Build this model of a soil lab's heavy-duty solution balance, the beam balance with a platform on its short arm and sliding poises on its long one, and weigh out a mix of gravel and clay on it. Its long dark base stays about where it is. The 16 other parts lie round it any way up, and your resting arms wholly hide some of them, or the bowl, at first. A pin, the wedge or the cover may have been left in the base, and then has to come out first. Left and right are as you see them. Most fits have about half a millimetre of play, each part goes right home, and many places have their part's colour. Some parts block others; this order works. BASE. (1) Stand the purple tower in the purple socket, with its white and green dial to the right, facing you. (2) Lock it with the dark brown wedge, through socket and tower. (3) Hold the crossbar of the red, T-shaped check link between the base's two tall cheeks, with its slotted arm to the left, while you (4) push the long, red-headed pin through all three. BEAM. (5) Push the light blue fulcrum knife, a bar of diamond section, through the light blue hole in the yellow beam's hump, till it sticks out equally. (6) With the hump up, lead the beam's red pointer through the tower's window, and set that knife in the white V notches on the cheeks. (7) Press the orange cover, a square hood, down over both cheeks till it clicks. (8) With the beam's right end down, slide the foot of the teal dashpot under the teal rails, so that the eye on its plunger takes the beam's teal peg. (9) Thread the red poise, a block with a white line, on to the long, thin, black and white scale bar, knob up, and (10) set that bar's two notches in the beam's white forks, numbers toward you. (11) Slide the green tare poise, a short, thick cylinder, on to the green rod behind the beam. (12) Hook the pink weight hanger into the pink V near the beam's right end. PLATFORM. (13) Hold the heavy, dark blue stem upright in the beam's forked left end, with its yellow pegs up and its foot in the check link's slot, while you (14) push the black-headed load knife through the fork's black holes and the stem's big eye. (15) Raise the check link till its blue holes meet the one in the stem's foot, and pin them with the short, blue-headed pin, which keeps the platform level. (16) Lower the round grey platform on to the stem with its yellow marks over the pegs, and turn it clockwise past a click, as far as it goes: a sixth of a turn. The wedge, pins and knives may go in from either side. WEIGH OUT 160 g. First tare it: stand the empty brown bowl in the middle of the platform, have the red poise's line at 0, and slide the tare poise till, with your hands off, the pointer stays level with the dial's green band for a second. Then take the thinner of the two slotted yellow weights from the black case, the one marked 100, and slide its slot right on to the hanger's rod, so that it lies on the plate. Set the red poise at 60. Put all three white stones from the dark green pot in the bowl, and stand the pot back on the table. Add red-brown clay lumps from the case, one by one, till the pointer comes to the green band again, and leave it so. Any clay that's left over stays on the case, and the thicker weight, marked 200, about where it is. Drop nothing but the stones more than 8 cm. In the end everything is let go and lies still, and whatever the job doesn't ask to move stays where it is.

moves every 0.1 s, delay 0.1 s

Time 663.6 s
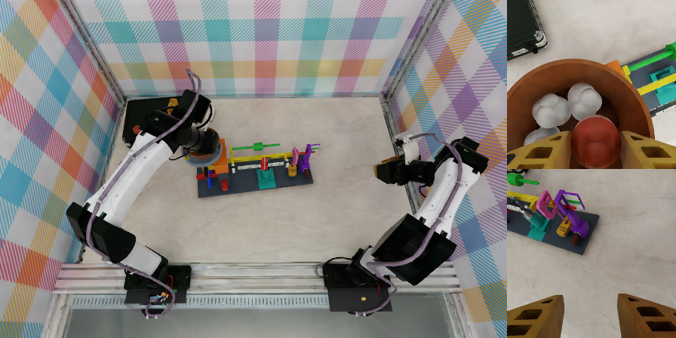C561 R588684355446564554582526552036 L465678372513586549597500475036

L500489500
L500479499
L500471499
L499467497
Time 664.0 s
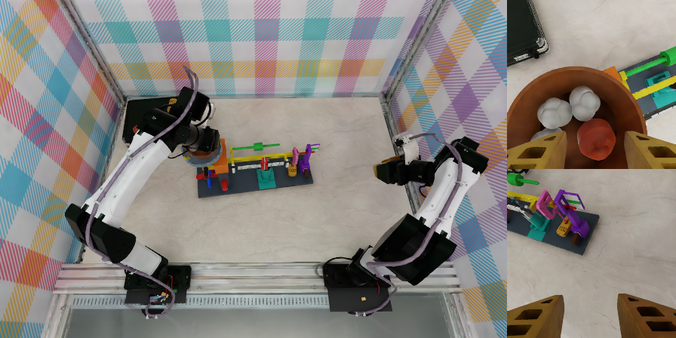C561 R588684355446564554582526552036 L465673373514584552597499475038

L498471496494500503500
L498488494492500504500
L497504492491500505500
L496515490490500505500
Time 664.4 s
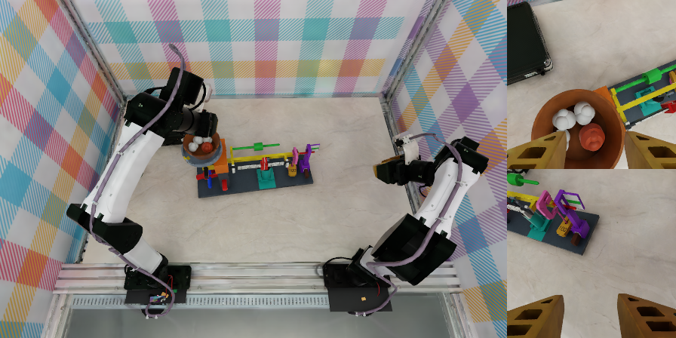C561 R588684355446564554582526552036 L466660374516581556597497475038

L498514493491500504500
L499512497493500503500
L500511498494500503500
L500508499495500502500
